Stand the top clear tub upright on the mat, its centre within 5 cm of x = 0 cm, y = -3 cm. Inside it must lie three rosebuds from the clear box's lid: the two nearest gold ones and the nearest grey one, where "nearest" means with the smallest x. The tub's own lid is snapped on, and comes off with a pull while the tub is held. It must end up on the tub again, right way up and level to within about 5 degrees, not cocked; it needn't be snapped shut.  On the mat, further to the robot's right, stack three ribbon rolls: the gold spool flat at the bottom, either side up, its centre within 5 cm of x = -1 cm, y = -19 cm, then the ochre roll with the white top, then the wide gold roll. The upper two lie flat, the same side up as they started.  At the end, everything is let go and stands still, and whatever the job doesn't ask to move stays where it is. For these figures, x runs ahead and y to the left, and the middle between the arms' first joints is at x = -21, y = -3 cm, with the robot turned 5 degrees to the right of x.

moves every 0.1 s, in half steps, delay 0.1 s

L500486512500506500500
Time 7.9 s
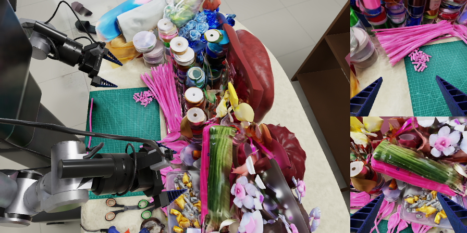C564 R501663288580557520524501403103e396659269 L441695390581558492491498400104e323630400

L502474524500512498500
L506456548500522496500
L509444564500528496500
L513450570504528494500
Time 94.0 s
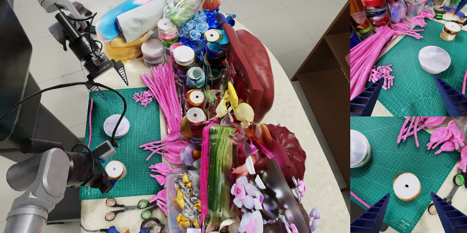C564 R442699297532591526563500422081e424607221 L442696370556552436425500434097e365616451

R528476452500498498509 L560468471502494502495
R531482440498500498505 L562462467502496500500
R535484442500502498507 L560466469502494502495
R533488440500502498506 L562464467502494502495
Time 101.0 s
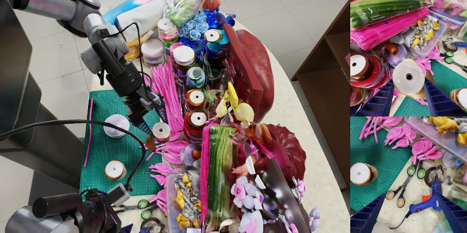C564 R456691265532591527564500423099e407578212 L484676320550564442424500435053e418643415

L436522467500516500490
L434520467500516500490
L436520467500516500490
L436520467498518500490
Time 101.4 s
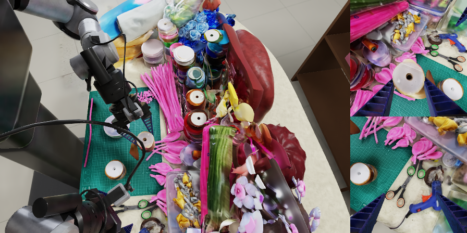C564 R456691265532591527564500423099e407578212 L471680314543565437417500444053e414646414

L436520467498518500490
L436520469500516500490
L436520467500516500490
L434520467500516500490
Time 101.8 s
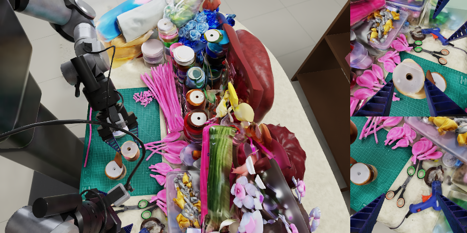C564 R456691265532591527564500423099e407578212 L458685307535564432411500454053e411648413

L436520467500516500490
L442526471500516500490
L454530478500514500490
L470526486500508500490
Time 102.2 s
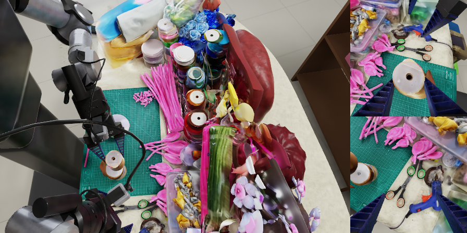C564 R456691265532591527564500423099e407578212 L446689301527564428406500465053e408651412

L482526492
L488530494
L492530496
L494518498
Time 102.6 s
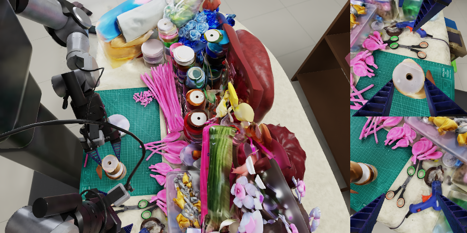C564 R456691265532591527564500423099e407578212 L443695299526564428406500467053e405652411

L498516500
L498514498
L498514500
L498512498
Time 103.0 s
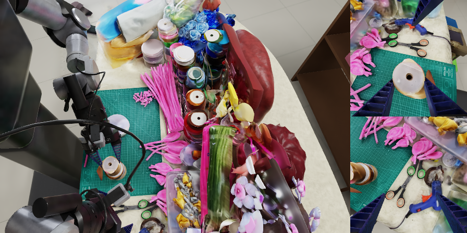C564 R456691265532591527564500423099e407578212 L442698299526564428406500467053e404653411

L500514500
L500510500
L500508500
L500508498
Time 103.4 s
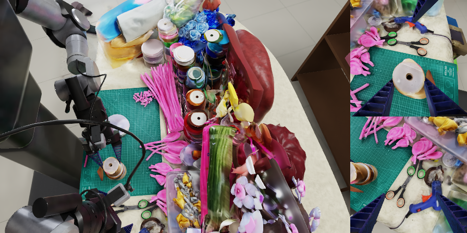C564 R456691265532591527564500423099e407578212 L442700299526564428406500467053e403653411

L498506500500500500517
L498502500500500500517
L500500500500500500514
hold
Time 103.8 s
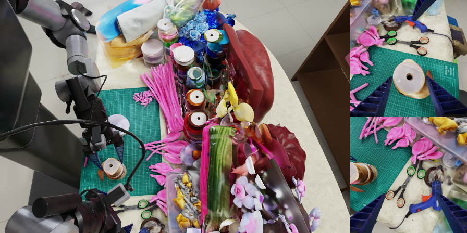C564 R456691265532591527564500423099e407578212 L442701299526564428406500467067e403653410

hold
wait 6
L498480502
L498462504
L500438522498500500505
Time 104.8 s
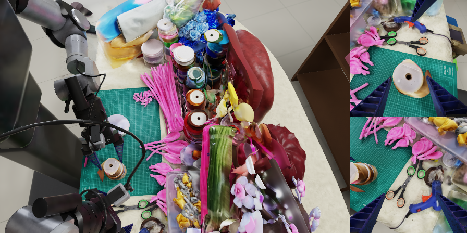C564 R456691265532591527564500423099e407578212 L442699300525565428406500467068e403653411

L504426540498500500505
L507444556500500498516
L507470564500500498513
L507484568500500500507
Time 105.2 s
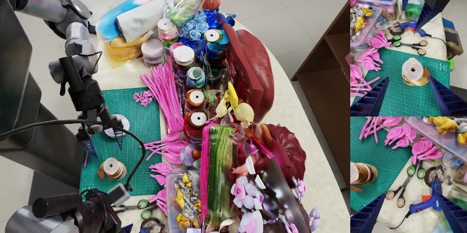C564 R456691265532591527564500423099e407578212 L442688307525564427406500467079e405649418

L507486560498500500512
L508488550500500500512
L504492542500500500507
L504492532
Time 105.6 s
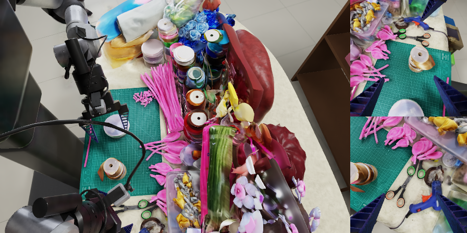C564 R456691265532591527564500423099e407578212 L444685321525564428406500467096e402642431

L502496528
L502496514
L500498512500500500506
L500498512500500502506
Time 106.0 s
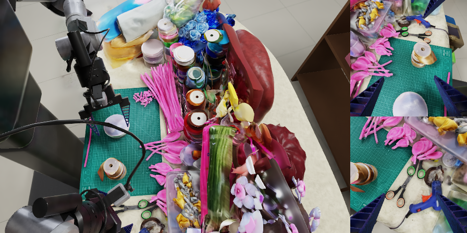C564 R456691265532591527564500423099e407578212 L444684326526564428406501467098e401638435

L502498514
L502496512
L502496512
L502496510
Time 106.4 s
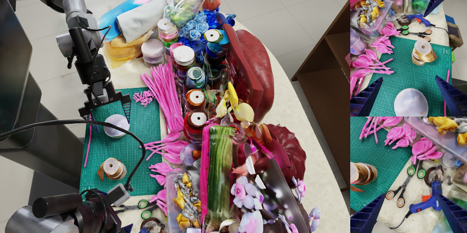C564 R456691265532591527564500423099e407578212 L445684328525564428406500467102e400636437

L500498512
L500498506
hold
hold
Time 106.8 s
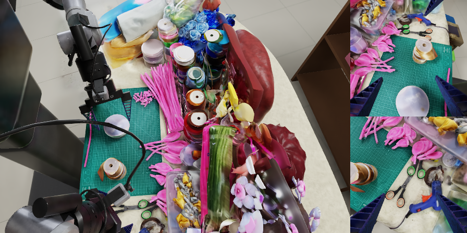C564 R456691265532591527564500423099e407578212 L445684330525565428406500467102e400634439

hold
hold
hold
hold
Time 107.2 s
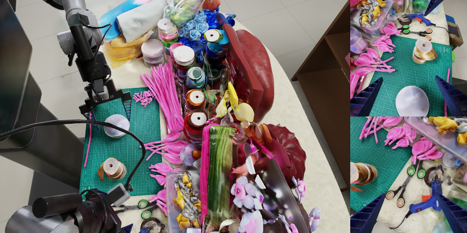C564 R456691265532591527564500423099e407578212 L445683330525565428406500467102e400634439

hold
hold
hold
hold
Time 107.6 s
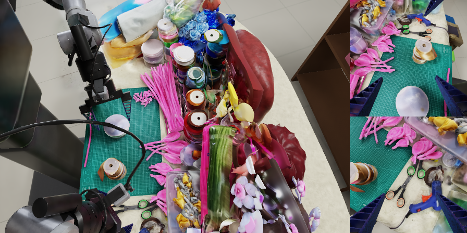C564 R456691265532591527564500423099e407578212 L445683330525564428406500467102e400634439

hold
hold
hold
hold
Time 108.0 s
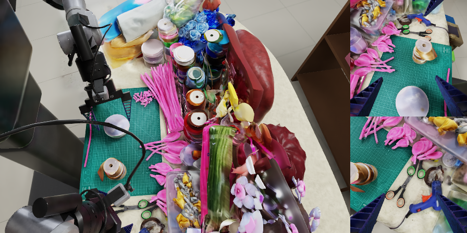C564 R456691265532591527564500423099e407578212 L445683330525564428406500467102e400634439

done
